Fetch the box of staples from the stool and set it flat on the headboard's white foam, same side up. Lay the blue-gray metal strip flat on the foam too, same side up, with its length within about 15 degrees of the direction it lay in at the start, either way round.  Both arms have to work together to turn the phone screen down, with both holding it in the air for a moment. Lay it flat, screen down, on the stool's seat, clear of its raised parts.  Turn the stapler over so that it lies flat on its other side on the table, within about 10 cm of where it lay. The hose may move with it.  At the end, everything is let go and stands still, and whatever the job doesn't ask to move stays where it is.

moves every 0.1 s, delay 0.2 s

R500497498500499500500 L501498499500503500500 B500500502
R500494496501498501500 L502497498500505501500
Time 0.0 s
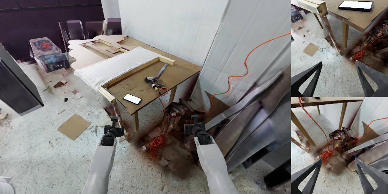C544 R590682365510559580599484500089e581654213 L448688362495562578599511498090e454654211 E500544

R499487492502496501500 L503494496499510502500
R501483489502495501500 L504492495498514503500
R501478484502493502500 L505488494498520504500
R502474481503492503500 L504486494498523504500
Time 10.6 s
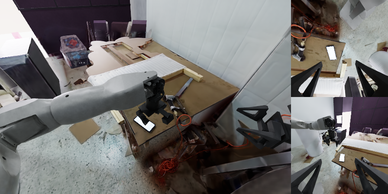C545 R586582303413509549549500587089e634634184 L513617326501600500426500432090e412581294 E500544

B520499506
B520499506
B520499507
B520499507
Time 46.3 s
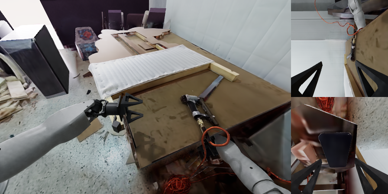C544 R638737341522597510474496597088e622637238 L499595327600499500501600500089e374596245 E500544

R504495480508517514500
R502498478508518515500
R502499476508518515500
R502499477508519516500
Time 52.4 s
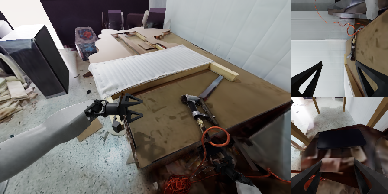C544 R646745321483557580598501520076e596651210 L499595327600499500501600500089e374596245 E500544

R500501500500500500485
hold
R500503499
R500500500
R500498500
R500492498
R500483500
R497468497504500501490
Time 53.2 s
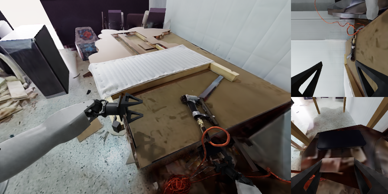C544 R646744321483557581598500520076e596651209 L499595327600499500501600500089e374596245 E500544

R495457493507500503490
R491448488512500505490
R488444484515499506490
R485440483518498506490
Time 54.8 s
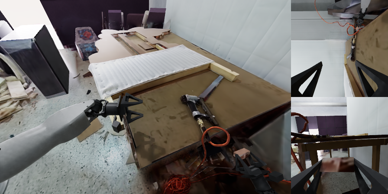C544 R628651303473467590595506531076e573648174 L499595327600499500501600500089e374596245 E500544

R475443498497485494490
R471446502491481489490e550486480
R472452504488481488490e561484484
R479467503490486491490e548487490
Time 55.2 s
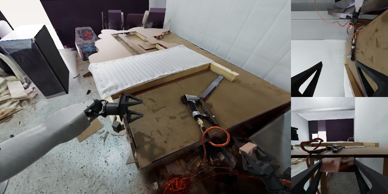C544 R620629301458466584589501545076e581644166 L499595327600499500501600500089e374596245 E500544

R479468503491486491490e548487497
R484478502493489493490
R482473503492488492490
R485477502493490494490
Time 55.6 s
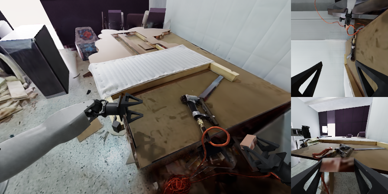C544 R612615302439483578579497561076e598639163 L499595327600499500501600500089e374596245 E500544

R482472502493488493490
R485476502493490494490
R483472503493489493490
R484473502494489494490
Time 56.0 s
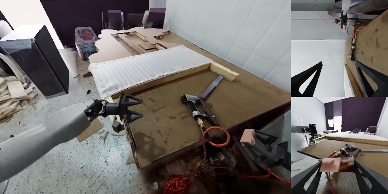C544 R606606303428498569570498572076e613634166 L499595327600499500501600500089e374596245 E500544

R480471504493488493490
R483476505494491495490
R481473506494490494490
R483476505494491495490
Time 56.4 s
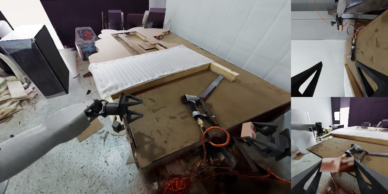C544 R600597305420511559559499581076e628629173 L499595327600499500501600500089e374596245 E500544

R473472514494491495490
R463468524494491496490
R456468536496494497490
R454467544497497499490e525489574
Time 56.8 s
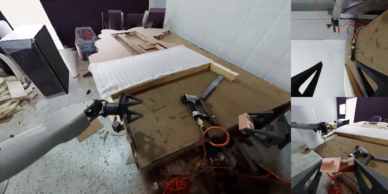C544 R592588309415520549550504586076e641623185 L499595327600499500501600500089e374596245 E500544

R449468551e519490582
R441468558497500501490e514488592
R436465567497501501490e509486604
R429460575497502501490e502483617
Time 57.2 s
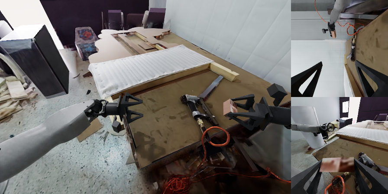C544 R577580321413522544547506588076e648621205 L499595327600499500501600500089e374596245 E500544

R420457583497502501490e493482629
R411455591496503501490e482481641
R401459598496503499490e471480649
R390462605495504498490e460478656
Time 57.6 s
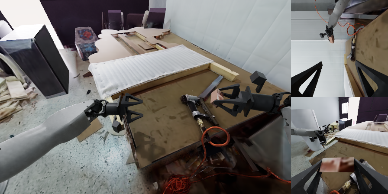C544 R569575330413521545547508588076e648620219 L499595327600499500501600500089e374596245 E500544

R378472610495505495490e449477660
R365480614495506493490e438474662 L500503501
R353487618494507490490e427468663 L500503500e502498499
R342491622495508488490e417460664 Le502495498
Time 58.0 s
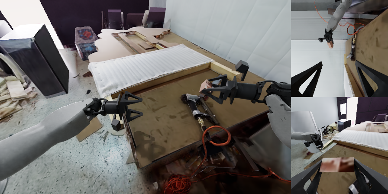C544 R561572341414520547549510587076e645620233 L498593328600499500501600500089e373595245 E500544

R333497625495509486490e407454664 L499498501e503493498
R323505628495510484490e398450663 L499495501e503495497
R336505614496508484490e411445647 L500498500e504496497
R329513616496509483490e402441645 Le504497497
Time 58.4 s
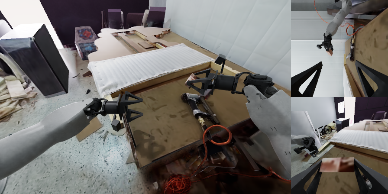C544 R546571356416522550553512584076e635619250 L496592330600499499501600500089e369593249 E500544

R325518616496509481490e394438641
R321524618497510480490e385437637 L502499499
R318530617497510480490e376435632
R317535616497510479490e368433625
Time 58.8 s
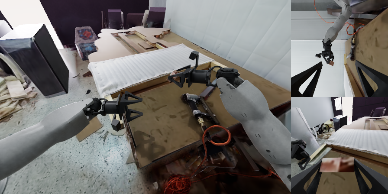C544 R529575371420527553557513581076e624618266 L496592330600499499501600501089e370593249 E500544

R318539612497510479490e362432617
R322541607498510479490e358432607 L500498500e500503500
R328543602499510480490e355433596 Le499506501
R340544595500509482490e359435583 Le498507502
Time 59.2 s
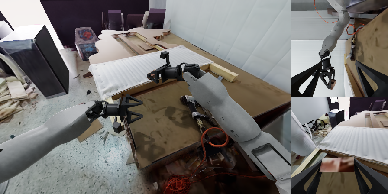C545 R502589384426537555563512577076e604618279 L494600325600500499500600500089e368599243 E500544

R351543587500509483490e362435570 L500503499e497505502
R372542574501508485490e377442556 L499502500e497504502
R391541562502507487490e392449544 Le497504502
R415538546503505489490e415461531 Le497504503
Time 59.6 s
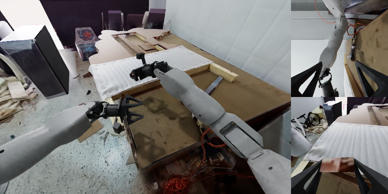C545 R476600402432546558568509573076e582610294 L494601325600499499501600500089e369601243 E500544

R438532532503504492490e438474521 Le497504503
R460524519503502495490e461486513 Le497504503
R480511506
R497502503
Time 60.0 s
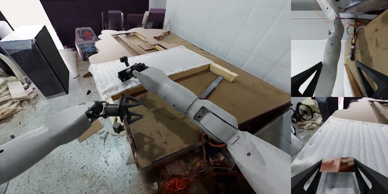C545 R454613414441553562572499569076e562600302 L494600325600499499501600500089e369601243 E500544

R506507505
R505506504
R501504501
R498501500
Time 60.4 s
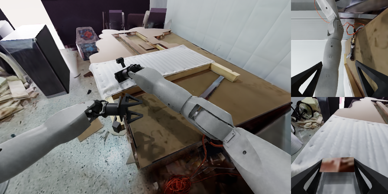C545 R452614415441552561572499570076e557597303 L494599325600499499501600500089e368599243 E500544

R498499501
R498498501
R497498500
R497498500
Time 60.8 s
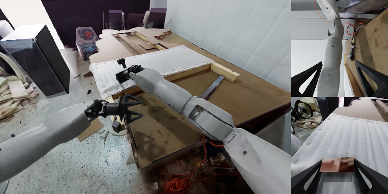C545 R453615415441553562572499569076e558598302 L494599325600499499501600500089e368599243 E500544

R498499500
hold
hold
hold
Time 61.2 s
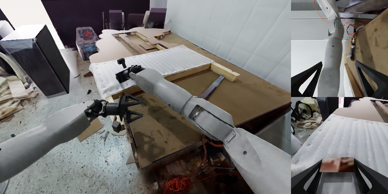C545 R452615415441552562572499569076e558598302 L494599325600499499501600500089e368599243 E500544

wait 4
R500501500500500500515
R500501500500500500515 L500502500
R500501500500500500512 L500502500
R501503500
R500505499
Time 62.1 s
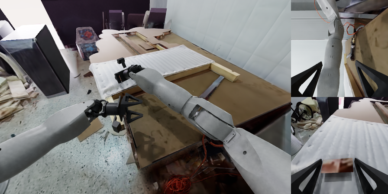C545 R452614415441551562572499569088e558598303 L494599325600499499501600500089e368599243 E500544

R501505499
R500504500 L500502500
R501503500
R501503500
R502499498
R503495498
R505488495
R510486495
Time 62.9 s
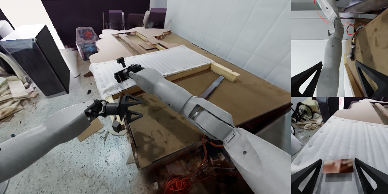C545 R451612415440550562572499570088e559597303 L494599325600499499501600500089e368599243 E500544

R518484492500497497500 L500502500
R524484490501494495500e534487507
R534485489503490492500e548479509
R543485489504487489500
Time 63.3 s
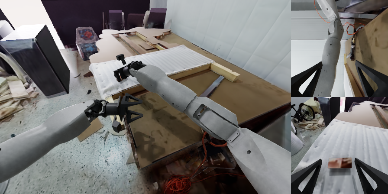C545 R454605410438551560568497573088e566595304 L494599325600499499501600500089e368599243 E500544

R553488488505484486500
R558492488507482485500
R560494486507480484500
R560492486508479485500
